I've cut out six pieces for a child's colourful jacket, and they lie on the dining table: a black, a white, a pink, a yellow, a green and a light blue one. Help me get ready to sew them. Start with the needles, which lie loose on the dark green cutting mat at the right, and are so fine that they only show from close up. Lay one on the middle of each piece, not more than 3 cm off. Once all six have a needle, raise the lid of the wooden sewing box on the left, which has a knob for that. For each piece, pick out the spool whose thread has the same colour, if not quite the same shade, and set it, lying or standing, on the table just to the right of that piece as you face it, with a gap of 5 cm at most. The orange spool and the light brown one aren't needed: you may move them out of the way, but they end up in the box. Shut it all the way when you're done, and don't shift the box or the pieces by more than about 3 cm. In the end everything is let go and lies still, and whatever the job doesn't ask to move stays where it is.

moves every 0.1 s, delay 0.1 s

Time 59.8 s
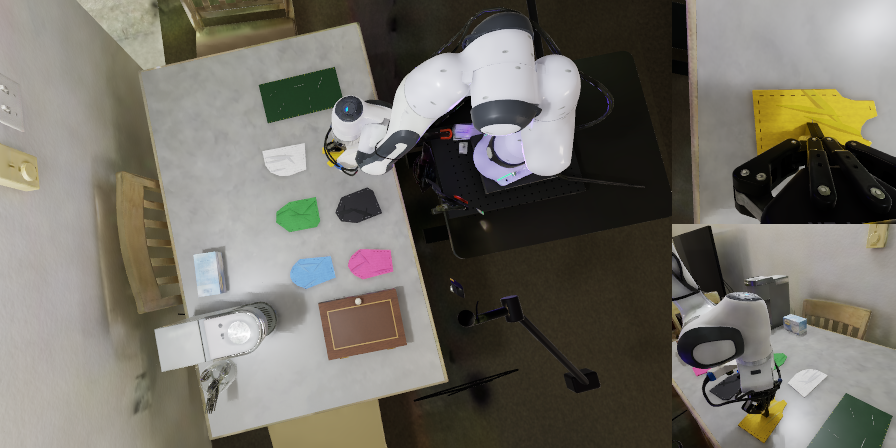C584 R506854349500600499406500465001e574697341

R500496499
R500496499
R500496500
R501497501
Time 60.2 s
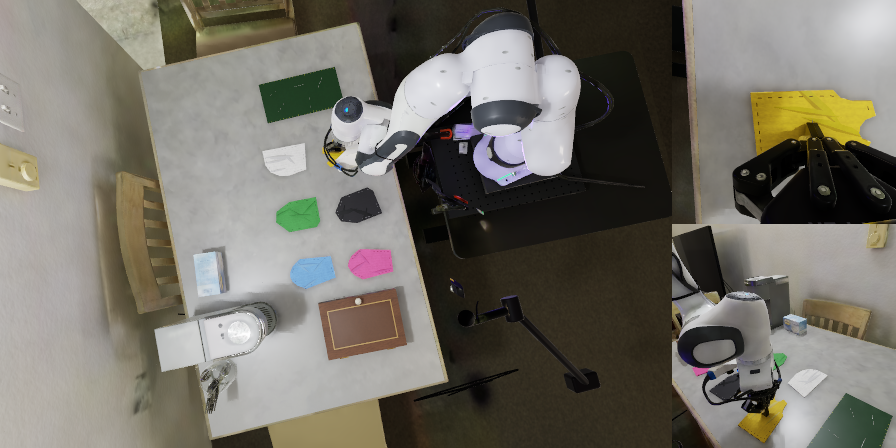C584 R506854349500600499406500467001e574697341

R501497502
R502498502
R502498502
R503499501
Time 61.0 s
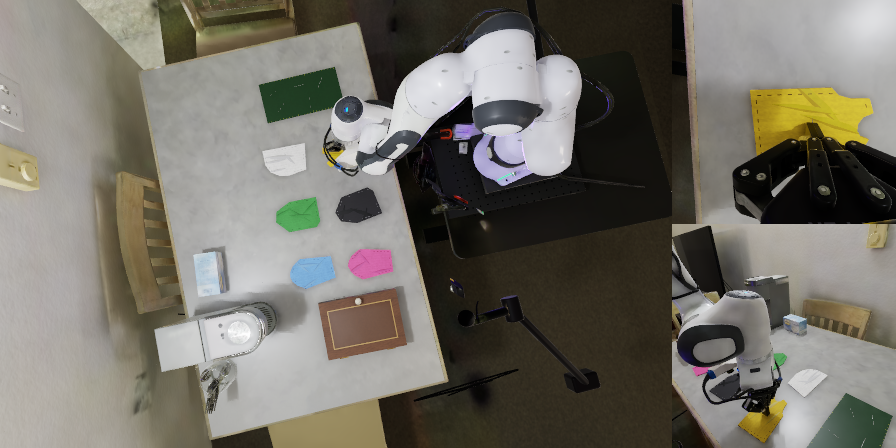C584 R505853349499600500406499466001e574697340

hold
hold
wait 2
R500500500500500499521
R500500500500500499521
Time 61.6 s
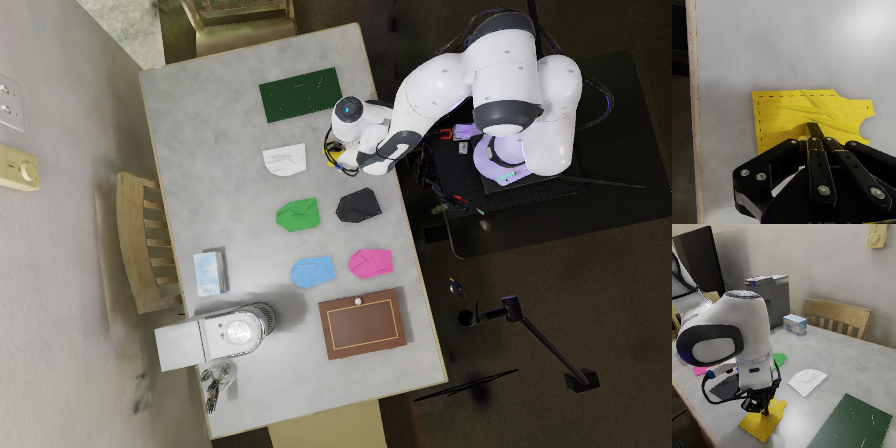C584 R506853349500600500406500466002e575697340

R497490503500501500519
R494480506500502500510
R487467515500505500500
R481457523500506500500
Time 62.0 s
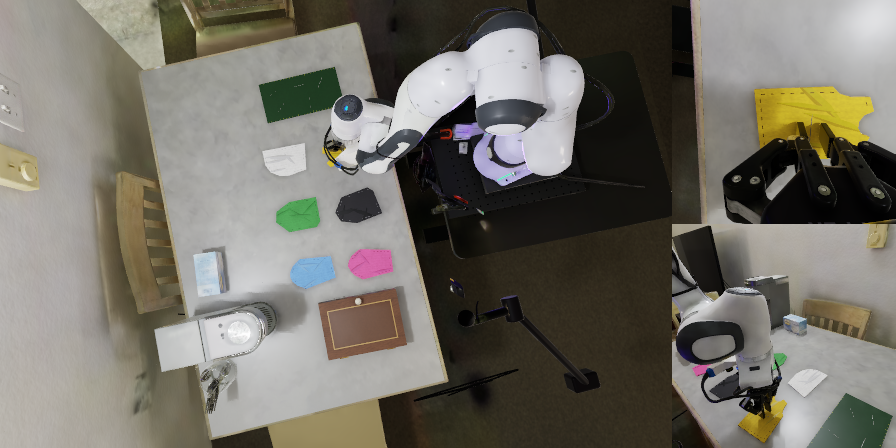C584 R506851350501600500405501467022e576696341

R468462539500509500500
R459471551500511500500
R452486561500512500500
R448500567500512500500
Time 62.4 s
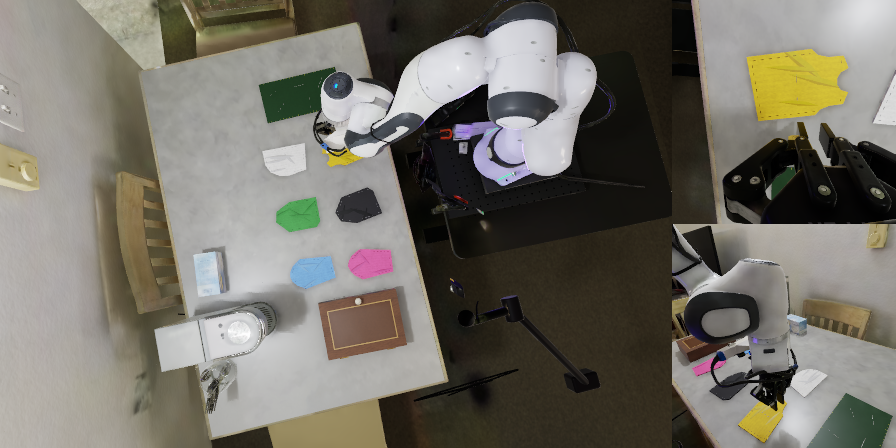C584 R498838361500600500403500476022e580693343

R446516567500512499500
R444529565499512499500
R450544551499509499500
R457554539498505499500
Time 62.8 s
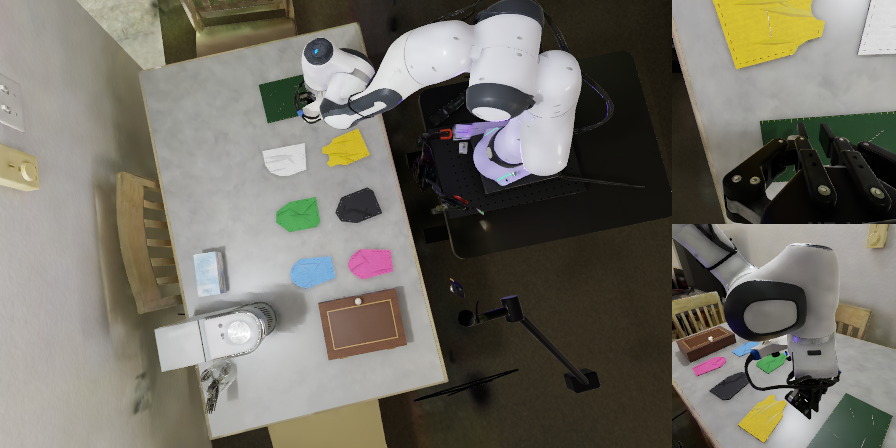C584 R486836380500600502401500488022e574698348

R468554523
R476549512
R482535504497499501500
R485523500497498502500
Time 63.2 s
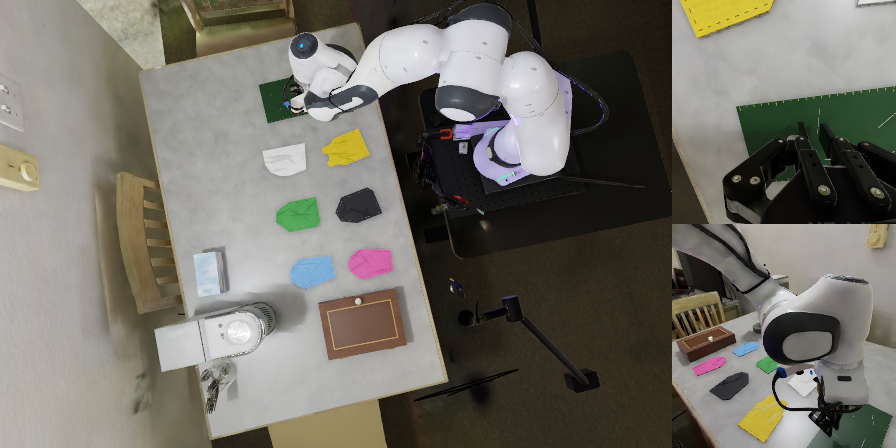C584 R480847388502600502400503493022e564708351

R487515499497498502500
R488511499497498503500
R490511500497498502500
R491512499497498502500
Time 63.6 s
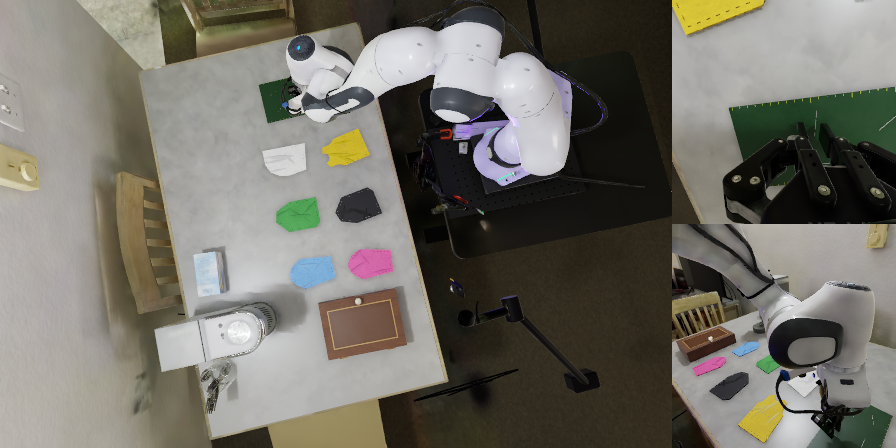C584 R478849388502600502400503493022e562710351

R493512500498499502500
R494510501
R496507501
R497502500
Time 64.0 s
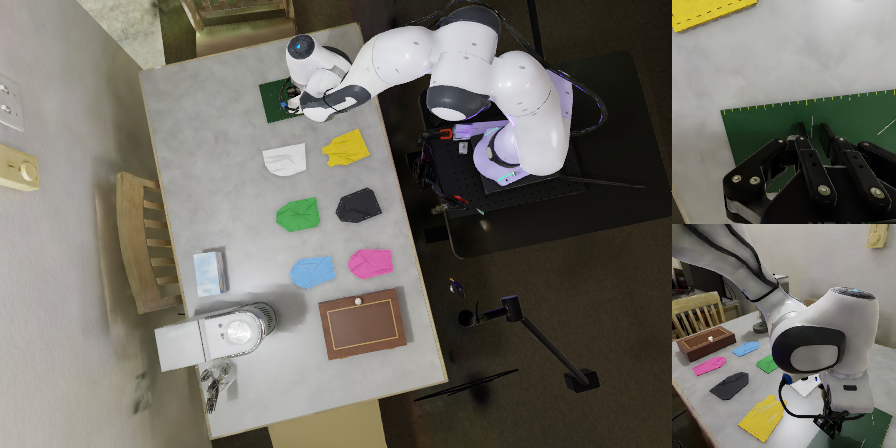C584 R477852388501600500400501492022e560712353

hold
R500497499
R501497500
R502498500
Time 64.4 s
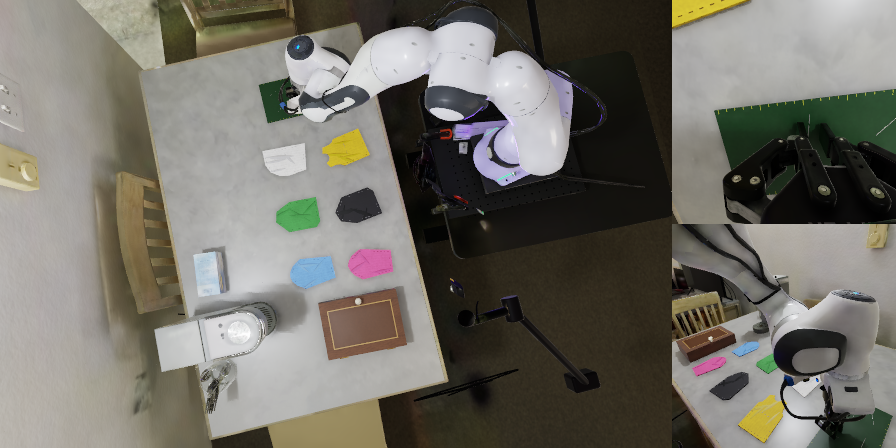C584 R476853388500600500400500491022e560713353

R502498500
R502498500
R502498500
R502498500
R502498500
R502498500
R502498500
R502498500
R502498500
R503499499
R503500499
R503500500
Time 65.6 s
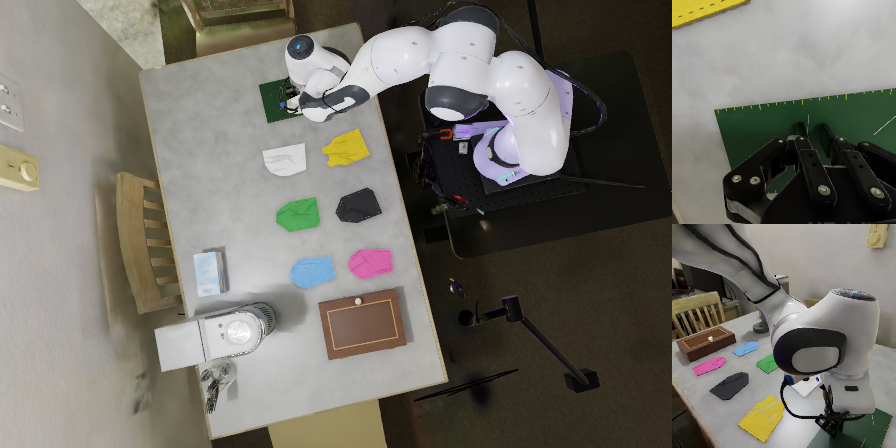C584 R476852388500600500400500491022e560713353

hold
hold
hold
hold
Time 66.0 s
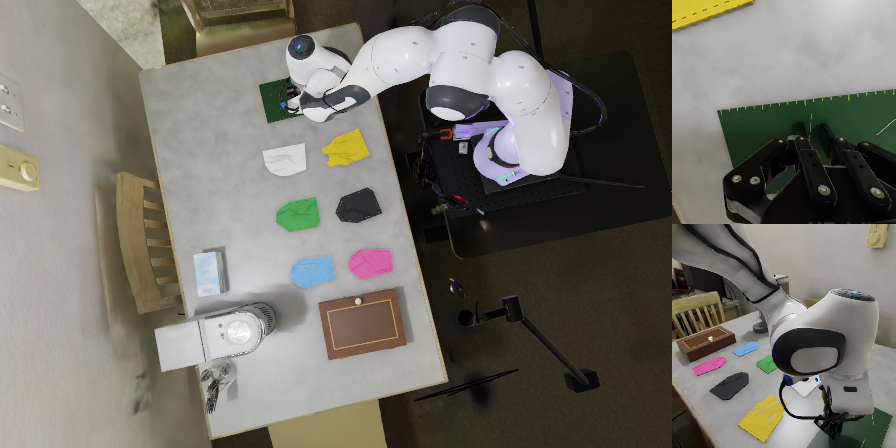C584 R477852388500600500400500491022e560712353

hold
R500503499500497500500
R501506499500494500500
R501511499500494500500
R500514499500495500500
R498513499500496500500
R497512499
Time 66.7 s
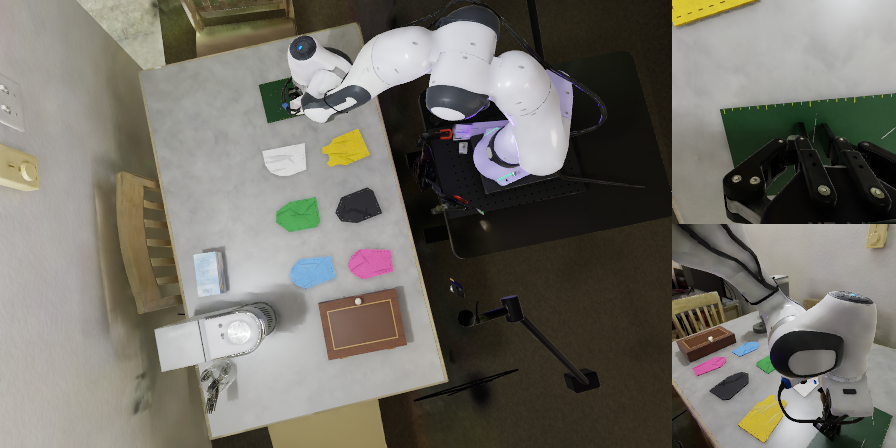C584 R478853388501600500401501488022e560712353

R495510499500498500478
R495509499500498500478
R495508500500498500481
R495508500500498500490
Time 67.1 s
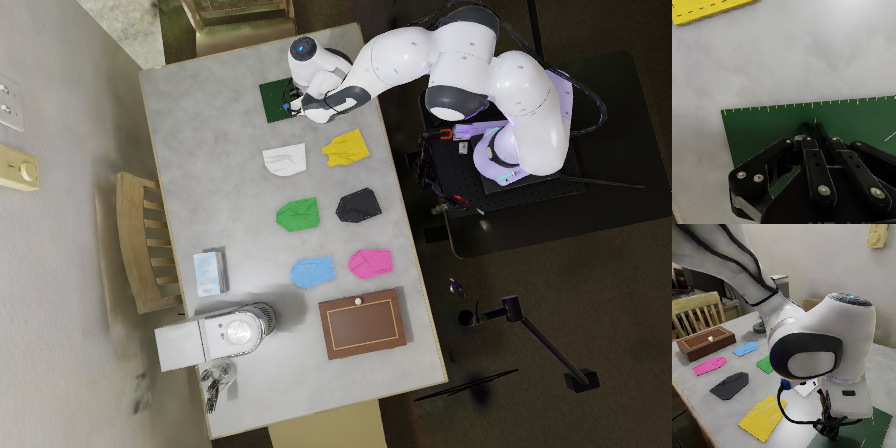C584 R478854388501600500401501488005e560713353

R495508500
R495508500
R496508501
R497508501
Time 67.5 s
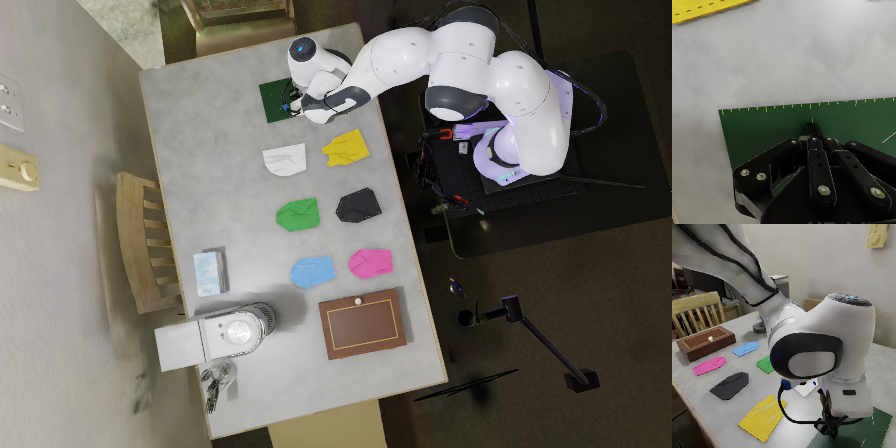C584 R477854388501600500401501487001e560713353

R498508501
R499508501
R499508501
R499508501
R499508501
R499508501
R499508501
R499508501
R499508501
R499508501
R500508501
R498497498
R497486495
R493469484
R490453474
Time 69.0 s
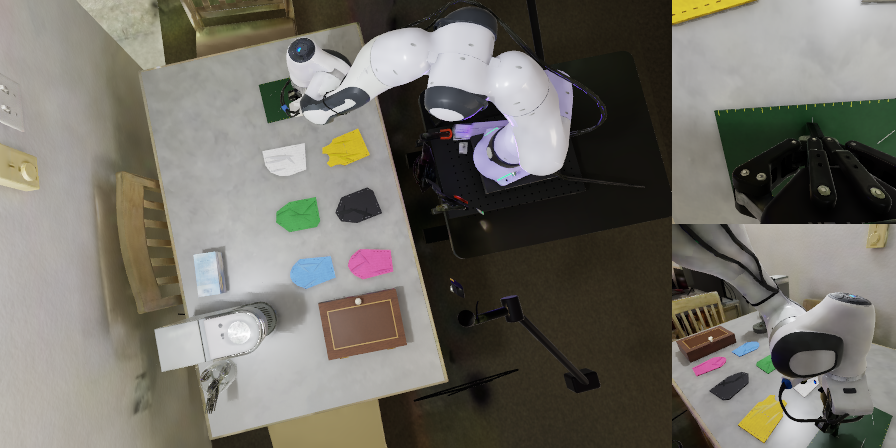C584 R476854387500600500401500486001e560713352

R485451452
R481455434
R479469422
R478482418500502498500
